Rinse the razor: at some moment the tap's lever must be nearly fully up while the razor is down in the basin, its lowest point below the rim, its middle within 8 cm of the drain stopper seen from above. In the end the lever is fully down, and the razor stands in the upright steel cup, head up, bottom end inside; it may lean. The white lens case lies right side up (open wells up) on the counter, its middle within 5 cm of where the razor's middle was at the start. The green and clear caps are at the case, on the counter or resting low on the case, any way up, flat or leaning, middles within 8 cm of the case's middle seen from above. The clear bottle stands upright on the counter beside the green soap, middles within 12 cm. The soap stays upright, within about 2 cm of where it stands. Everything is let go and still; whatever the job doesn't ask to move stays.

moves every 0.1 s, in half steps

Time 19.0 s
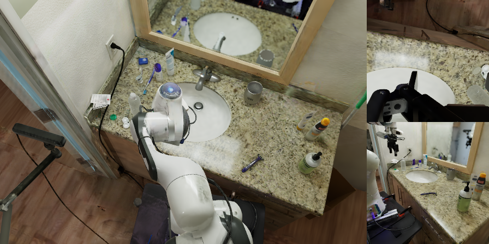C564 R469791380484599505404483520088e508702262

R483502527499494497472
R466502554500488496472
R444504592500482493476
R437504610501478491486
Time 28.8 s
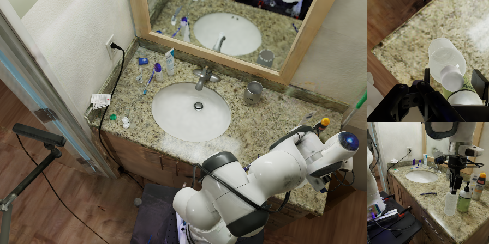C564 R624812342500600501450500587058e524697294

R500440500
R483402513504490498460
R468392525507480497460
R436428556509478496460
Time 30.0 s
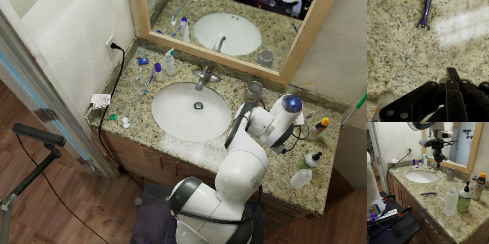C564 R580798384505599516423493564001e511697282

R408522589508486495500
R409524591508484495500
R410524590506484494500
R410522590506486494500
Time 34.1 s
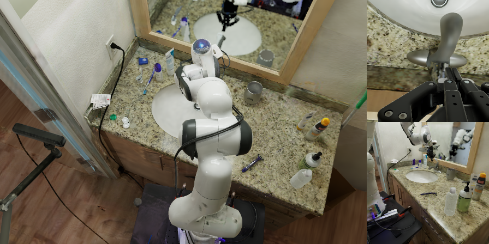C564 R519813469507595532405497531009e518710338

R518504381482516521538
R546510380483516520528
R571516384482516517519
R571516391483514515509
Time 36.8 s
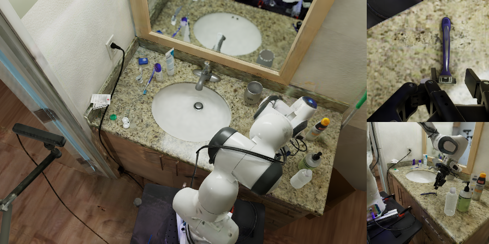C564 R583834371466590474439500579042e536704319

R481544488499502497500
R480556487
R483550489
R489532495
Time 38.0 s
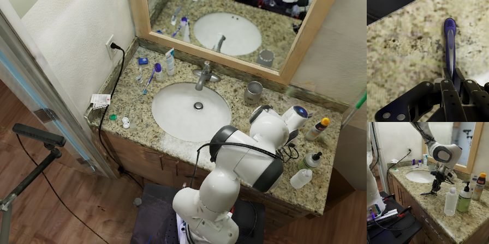C564 R579845368467591475440500580011e537705321

R500502500500500500490
R500482500500500500490
R500462500500500500490
R500444500
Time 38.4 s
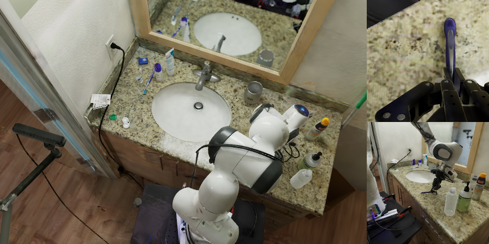C564 R579843368467591475440500580011e536704320

R499442497
R500470496
R500492496
R499504497
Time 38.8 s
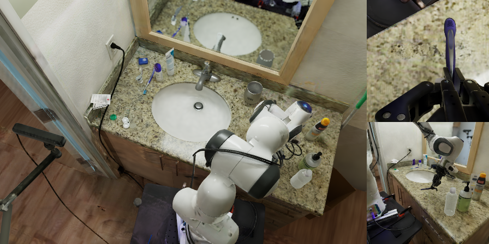C564 R579835368466591475440500580011e533702316

hold
hold
hold
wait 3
R487476517509490501490
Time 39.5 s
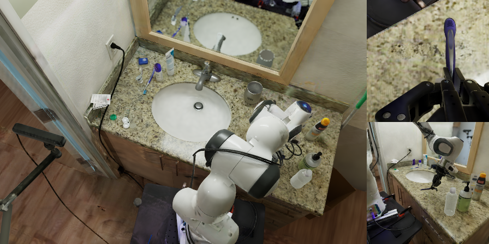C564 R579835368467591475439500579011e532702315

R475452536519480503490
R448434567534466503490
R432436580541458502490
R417462594543456499490
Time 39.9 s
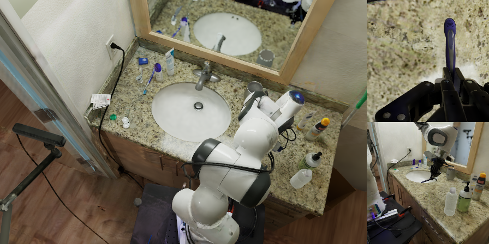C564 R568822382471595490420482558011e524698308

R412484598544454497490
R410514597542454494490
R410526597540458492490
R408532596537458490490
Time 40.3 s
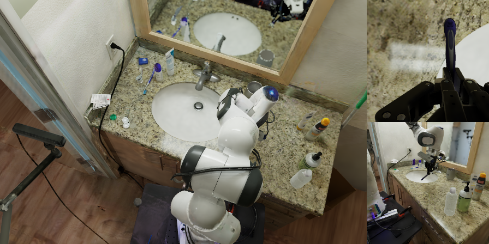C564 R549824402476597509405475520011e518698307

R410532597537458490490
R412534598535458486490
R413532596536460485490
R418538599536458480490
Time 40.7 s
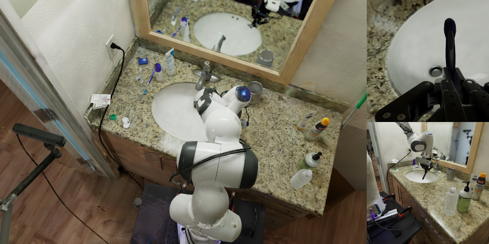C564 R530830422481594527403485483011e517700316

R423544603537458479490
R442564606527470484490
R456574607517484492490
R481576597507494497490
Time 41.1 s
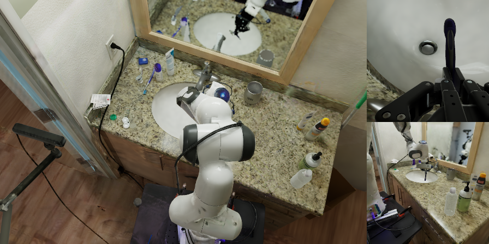C564 R518843443484591539407500463011e519709335

R491572585
R498552563
R501536555
R502516530
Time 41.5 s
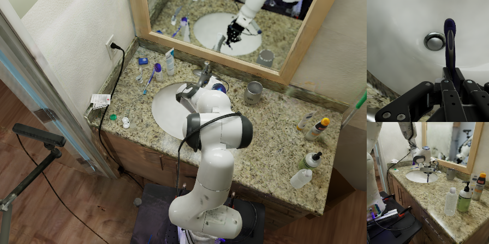C564 R517853455484591539407500463011e521718348

R502506511
hold
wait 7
R499484476
R500470452
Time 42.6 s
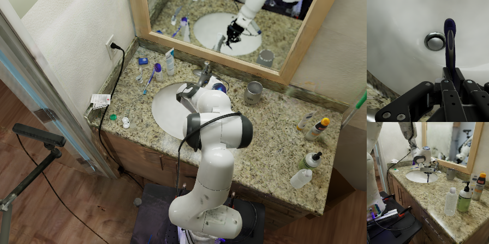C564 R517852453484591539407500463011e521717346

R507434433
R514414433503502499490
R525394457504506500490
R536388478506510502490
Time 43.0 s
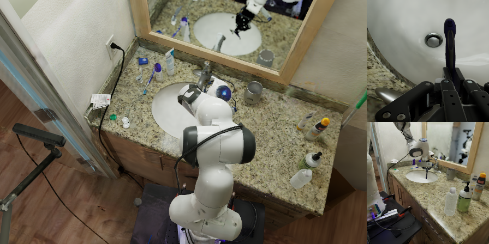C564 R520836443485590541406501465011e518706331

R540386497506510502490
R540388500506508502490
R544390502506510502490
R547392504506510502490
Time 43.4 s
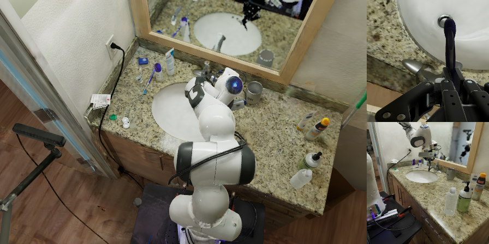C564 R530809443488587548404502473011e515699315

R565404513506510502490
R576414522508510503490
R596442535508510503490
R604464542508510503490
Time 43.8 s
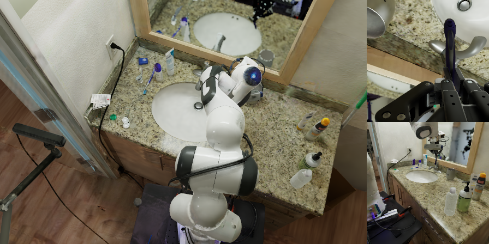C564 R545793447491584553402502480011e516698310

R610490551508510503490
R609502555510508504490
R606510553508506503490
R605512548507506504490
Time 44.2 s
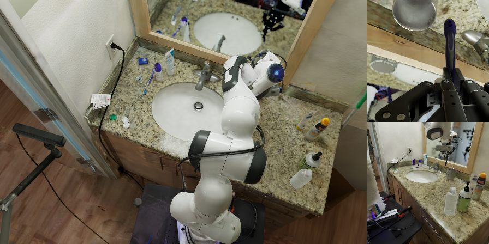C564 R571793457494581559401501488011e525702322

R584520532503504502490
R566524519
R529516507
R508502505
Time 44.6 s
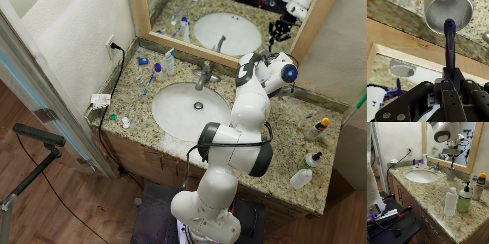C564 R583797460494580559401500489011e530706328

R495496504
R496498502
hold
hold
R499526497
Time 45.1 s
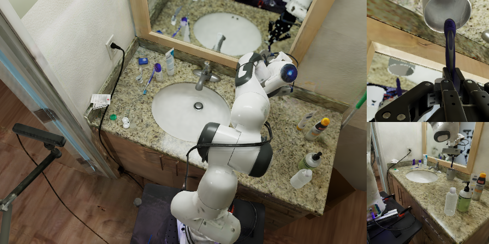C564 R582797460493580559401500489011e530707328

R501550491
R503574488
R502574489
R502568489
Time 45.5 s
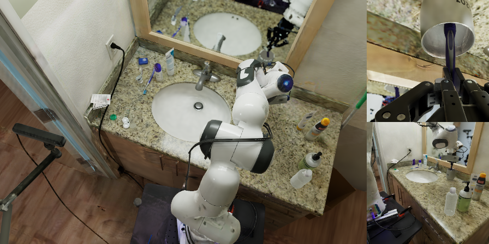C564 R582810458493580559401500489011e532708331

R504566490
R503548495
R501534498
R499522502
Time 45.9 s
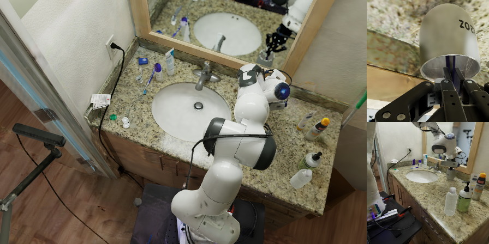C564 R582821457493580559401500489011e535711335

R502524501
R502516501
R502504501
R501494503502500501516
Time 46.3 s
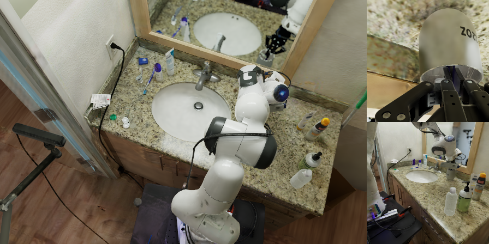C564 R582824457494580559401500489011e536713336

R500498500502500501516
R500500500500500500515
R500500500500500500506
hold
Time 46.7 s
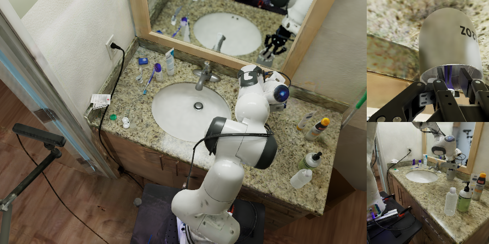C564 R582824457493580560401500489027e536712336

hold
hold
R502476489
R503454481
R500432467498490492500
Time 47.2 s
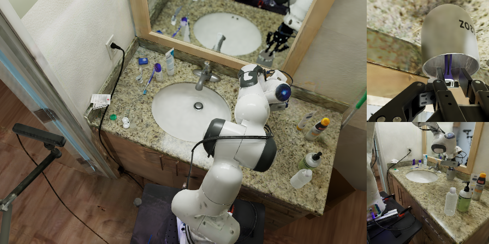C564 R583817454494580560401501488027e534710332

R498432463495482482500
R466436486489470472474
R436436511486462463474
R407454545485464464478
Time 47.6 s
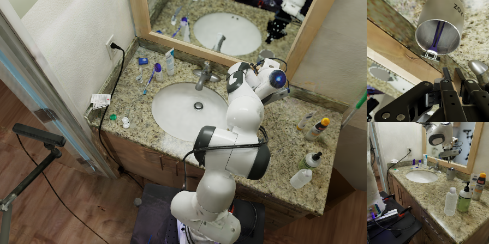C564 R574803454499584554409521464007e527704325

R403476559487468468488
R406492570486466470500
R405488575486466470500
R404484572485466471500
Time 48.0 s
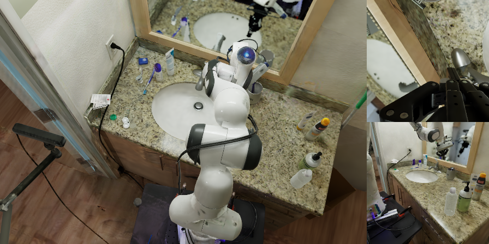C564 R552800468505589546429535440000e522707331

R404482572484466473500
R406488573483468475500
R408490574484470476500
R424502560485472479500
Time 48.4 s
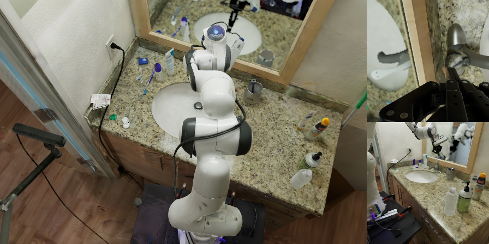C564 R531798482511592538453538421000e518713342

R444512547487474480500
R473524528491484487500
R485532516498494496500
R494536494
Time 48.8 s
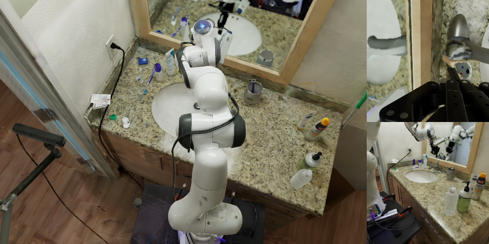C564 R525803487514593535464537415000e516718348

R493534481
R487530468
R485524464
R484528462
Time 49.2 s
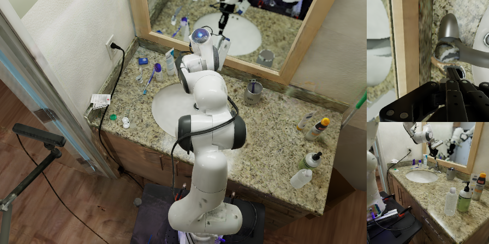C564 R523808483514593535464538415000e515716346

R486532463
R488532466
R490528470
R494520480
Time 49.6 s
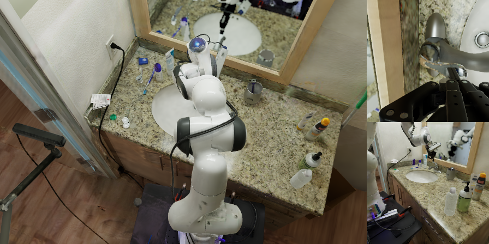C564 R520814476514593535464538415000e514713343

R497516486
R498516489
R497518486
R499512490
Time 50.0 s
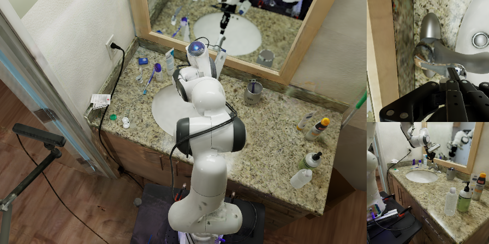C564 R519816474514592536464538415000e514713342

R500508493
R500508496
R500508496
R500508496
R500508496
R500508496
R500508496
R495480482496500500500
R489454472496498500500
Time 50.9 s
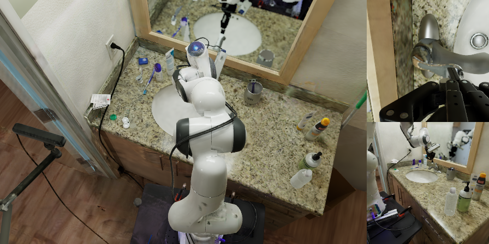C564 R519814473514593534464537414000e514712340

R455444443489488498540
R426456422484480499540
R396494422485480502540
R389510436489484502540
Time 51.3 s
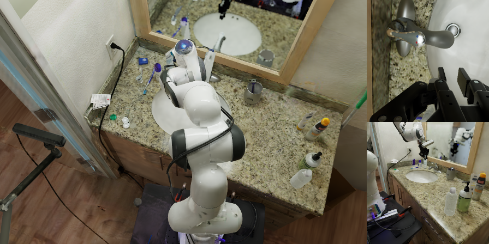C564 R502808458511596527476529407028e510705331

R387528443488484500540
R386528444488484500540
R390522446488484500540
R390524446487482501531
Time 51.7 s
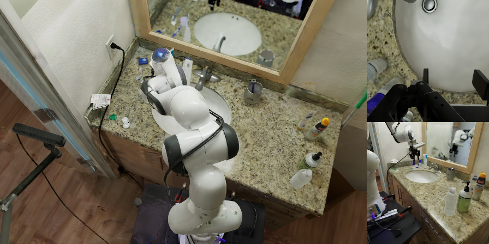C564 R478814446508598519488520403066e506705329

R387526447487482501521
R386528449486482503512
R387528450488482504500
R385526450488482504500
